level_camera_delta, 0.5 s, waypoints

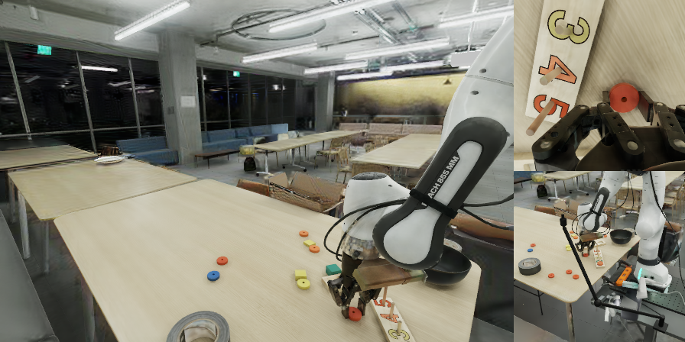R 228 486 506, 0 100 0, -98 0 -21, 37. Camera 498, 0 25 97, 100 1 0

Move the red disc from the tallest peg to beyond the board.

R502499500500500500516
